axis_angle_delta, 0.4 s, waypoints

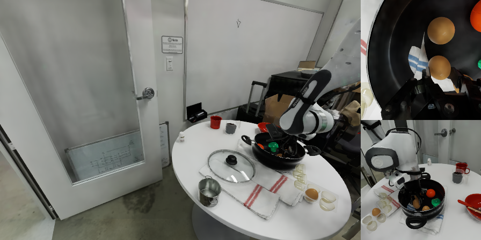R 501 -108 49, -2 -3 -100, 62 -79 1, 38. Camera 334 707 582, 72 -53 -45, -59 -81 1

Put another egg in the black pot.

position: 0.2 0.9 -0.1; rotation: 0.90 -0.39 -0.21 1.7; gripper: 0.5
